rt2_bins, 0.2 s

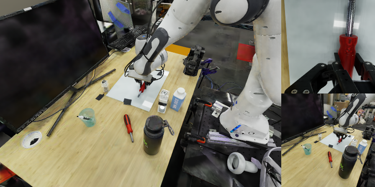R 537 -71 24, -1 -1 -100, 100 6 -1, 29. Camera 270 560 717, 28 -61 -74, -91 -41 0

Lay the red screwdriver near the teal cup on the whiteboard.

0 128 128 128 128 128 128 255
